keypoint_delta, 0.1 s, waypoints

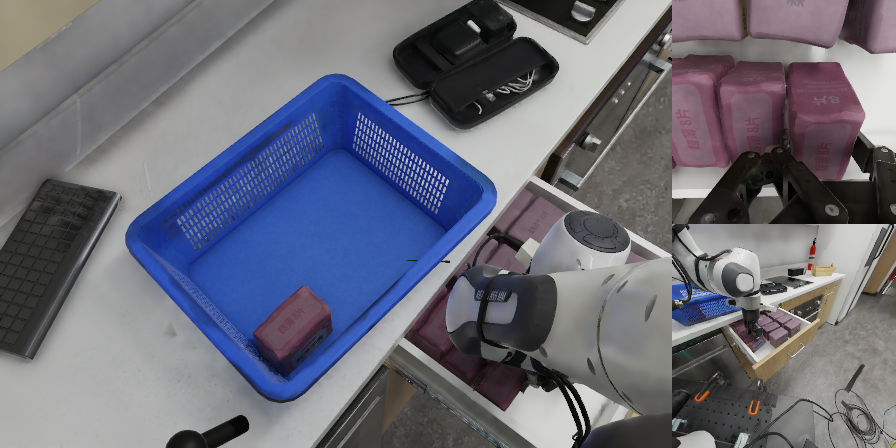R 213 921 269, -10 98 -15, 77 -2 -64, 52. Camera 851, -4 87 50, 100 4 0

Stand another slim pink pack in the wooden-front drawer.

R499500498490499507511498490
